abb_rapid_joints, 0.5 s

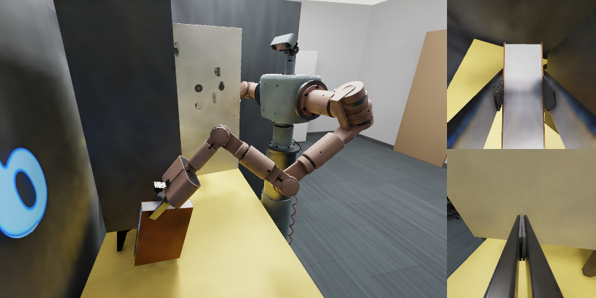R joints -77 45 70 -73 124 96 -105, 316 -268 231, -17 96 -21, 98 18 -1, 0. L joints 36 93 -65 -75 -9 85 -34, 683 290 294, 66 -13 -74, 3 -98 21, 39. Camera 675 925 722, -33 -88 -34, -94 35 0
T_ROB_R: MoveAbsJ [-77.2,44.9,69.7,-72.5,123.8,95.9,-104.9], vmax, fine, tool0;
T_ROB_R: g_MoveTo 0.0;
T_ROB_L: MoveAbsJ [35.9,93.4,-65.4,-75.2,-8.9,84.6,-33.6], vmax, fine, tool0;
T_ROB_L: g_MoveTo 39.0;

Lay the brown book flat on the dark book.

T_ROB_L: MoveAbsJ [64.0,85.0,-53.6,-103.1,12.1,64.4,-25.6], vmax, fine, tool0;
T_ROB_L: g_MoveTo 0.0;
